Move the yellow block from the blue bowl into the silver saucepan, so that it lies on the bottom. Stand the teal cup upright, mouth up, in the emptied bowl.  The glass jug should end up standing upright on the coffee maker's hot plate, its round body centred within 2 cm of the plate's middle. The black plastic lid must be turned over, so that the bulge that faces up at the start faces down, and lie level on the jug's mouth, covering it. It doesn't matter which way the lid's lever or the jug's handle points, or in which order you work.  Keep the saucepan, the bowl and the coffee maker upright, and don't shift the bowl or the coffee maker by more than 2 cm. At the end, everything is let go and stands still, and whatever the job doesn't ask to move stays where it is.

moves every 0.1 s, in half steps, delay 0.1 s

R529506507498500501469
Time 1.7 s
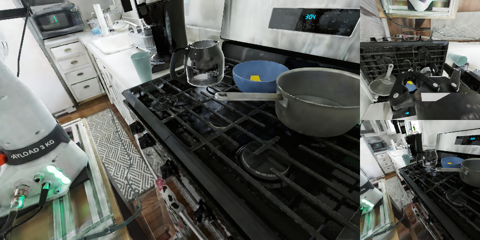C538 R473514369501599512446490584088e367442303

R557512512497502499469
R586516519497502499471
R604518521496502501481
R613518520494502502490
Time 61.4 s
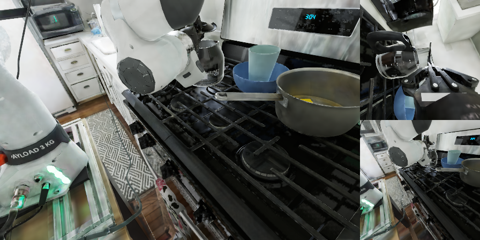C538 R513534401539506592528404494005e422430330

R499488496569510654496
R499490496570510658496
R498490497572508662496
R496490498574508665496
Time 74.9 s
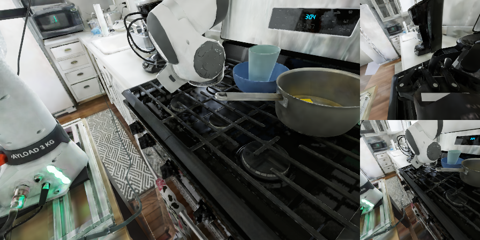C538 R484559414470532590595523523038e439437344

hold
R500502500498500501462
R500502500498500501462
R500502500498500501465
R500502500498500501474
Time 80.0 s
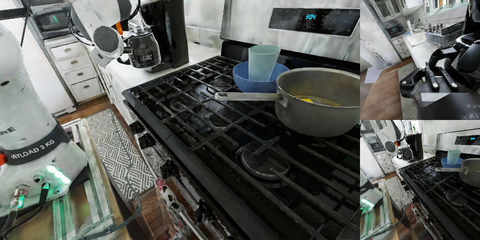C538 R418555468472533590595525520018e414432354

R486498539503498493490
R484498540503498493490
R487496533504498495490
R489496530505498494490
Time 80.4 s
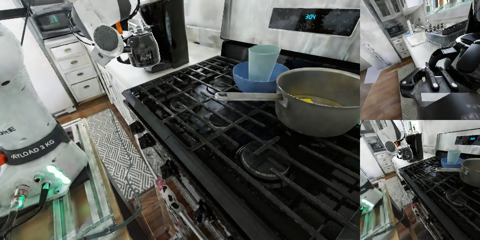C538 R417555471472533590595525521018e415433355

R491496523505498494490
R492496520505500494490
R494496519504500495490
R492496517504498495490
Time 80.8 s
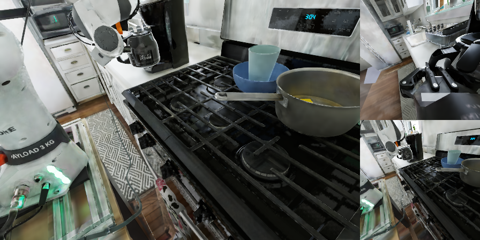C538 R416555472472533590595525520018e415433356

R494494516504498495490
R496494512504498495490
R501494509
R504496502
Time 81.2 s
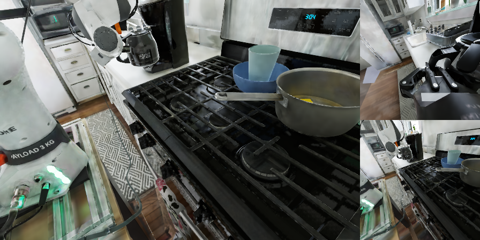C538 R415555474471532590595523522018e415434357

R506498498
R505498497
R502498496
hold
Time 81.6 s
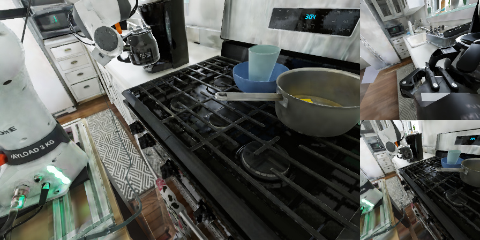C538 R416555474472532591595522522018e415434357

R498498497
R498498497
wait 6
R502502503
R504504509
R510506518
R513508525
R518510536
R522514543
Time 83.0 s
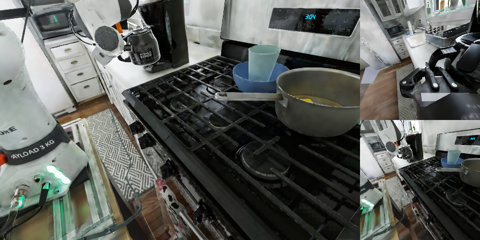C538 R417554475473531591595522521018e416434358

R524516546
R526518548
R530518547
R532518546
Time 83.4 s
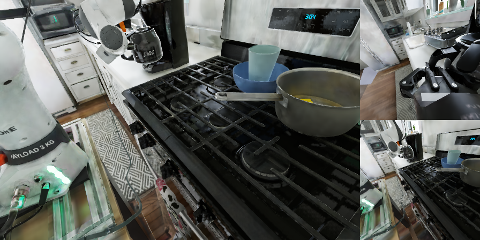C538 R420554479473531591595521521018e417435361

R535516544
R535516541
R539514539496500505490
R542514537496500505490
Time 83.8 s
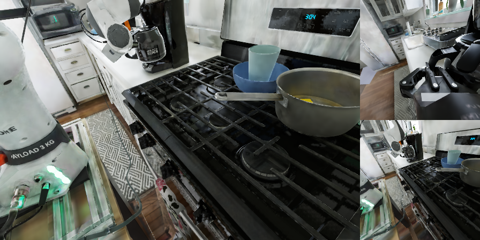C538 R424555484473531591596520522018e419437364

R543512534496500505490
R540512533496500505490
R531512527496500505490
R526512524496498505490
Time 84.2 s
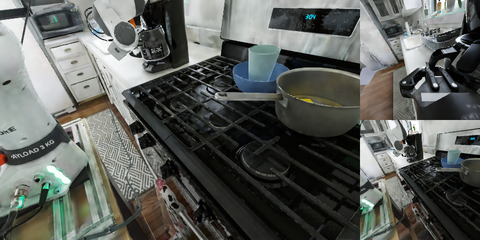C538 R429555487473531591596520521018e421439366

R522512521496498505490
R522510519496498505490
R524510520
R525508519
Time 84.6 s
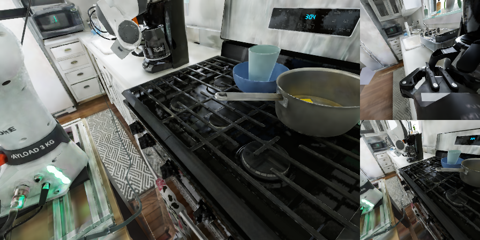C538 R431554489473532591595520522018e422440367

R525508519
R521510517
R515512514
R511514512
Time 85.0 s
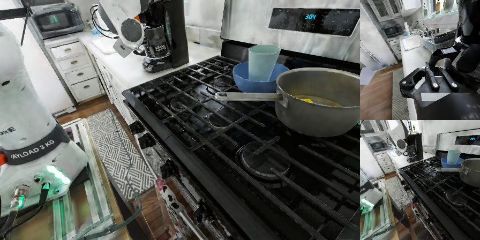C538 R433554491473532591596520522018e423440367

R510514510
R508512509
R508512509
R508510509
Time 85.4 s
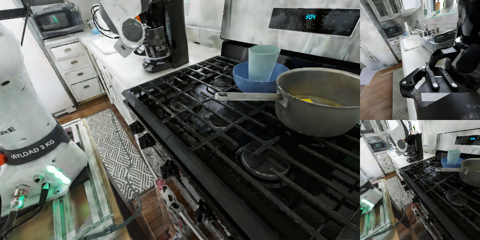C538 R433554491472532591595521522018e423440368

R505508507
R501506504
hold
hold
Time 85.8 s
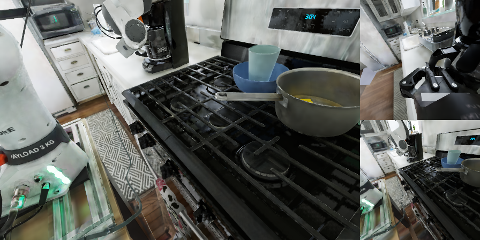C538 R435556492472532590595523522018e424441369

R497498499
hold
hold
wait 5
R501498497500500500517
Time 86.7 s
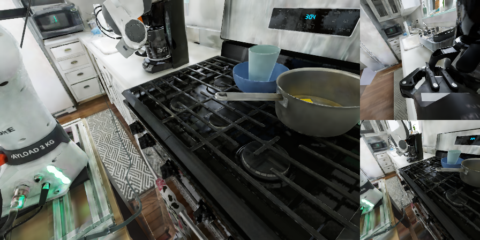C538 R434556492472532590595523522018e424441369

R501498497500500500517
R501498497500500500517
R498502494500500500510
R497508492
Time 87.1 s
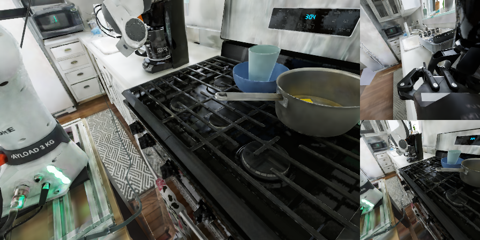C538 R435554493472532591595522522034e424441369

R496512491
R496512491
R497510492
R499506496
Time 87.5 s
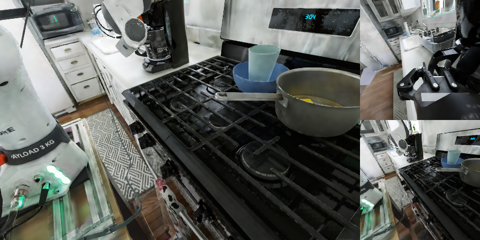C538 R434555492472532590595522522035e424441369

hold
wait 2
R505494487
R510490472
R513484459
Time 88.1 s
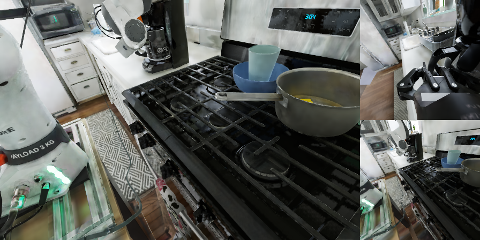C538 R435556491472533590595523521035e424441368

R514476449
R513468445
R510464444
R506466452
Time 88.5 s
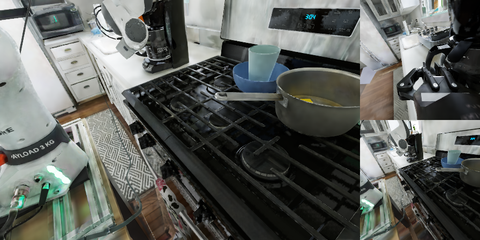C538 R438555485473534590595522521035e424439364

R502470457
R501472463
R500476468
R501476473
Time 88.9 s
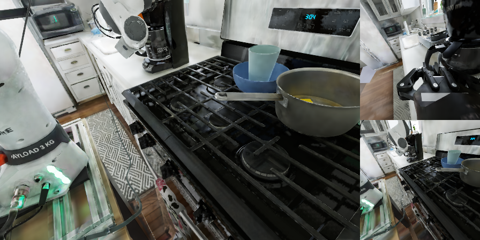C538 R439553480473534590596521521035e423437361

R500478476
R501478477
R501478477
R500478483
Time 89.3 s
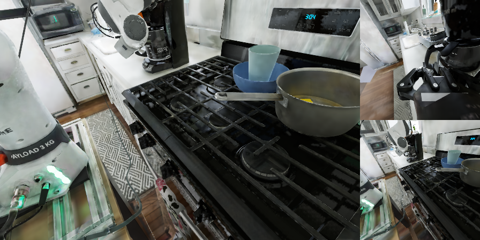C538 R439552477473534590595521521035e422435358

R499480488
R497482492
R497484495
R497484495
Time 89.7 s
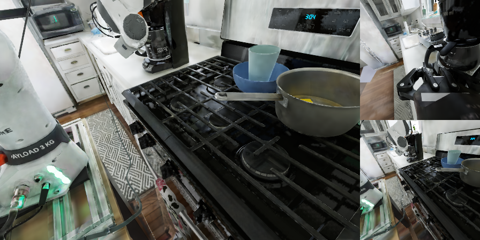C538 R440551475473533590596521521035e421435357

R498486497
R498486497
R499490498
R499494498
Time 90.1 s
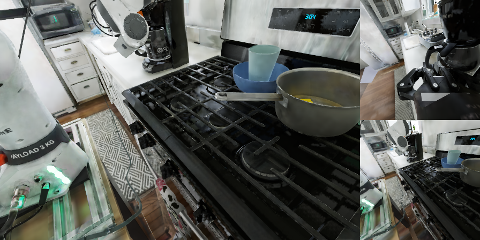C538 R440550475472532590595522522035e421434356

hold
hold
hold
hold
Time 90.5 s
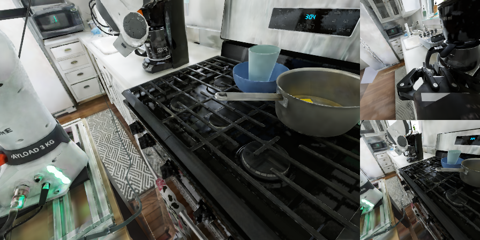C538 R439549475472532590595522522035e421434356

hold
hold
hold
hold
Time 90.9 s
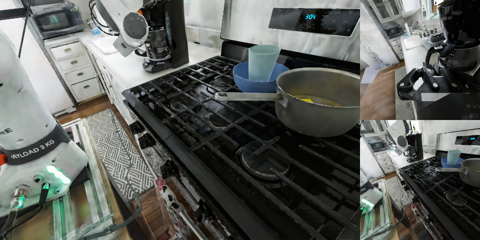C538 R439549475472532590595522522035e421434356

hold
hold
hold
hold
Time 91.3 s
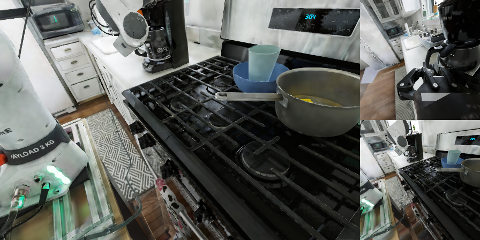C538 R439549475472532590595522522035e421434356

hold
hold
hold
hold
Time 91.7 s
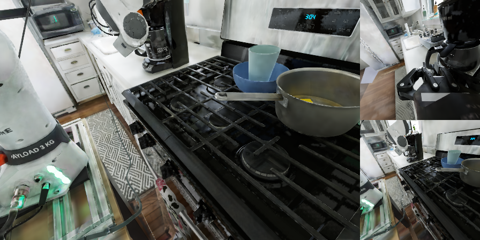C538 R439549475472532590595522522035e421434356

done
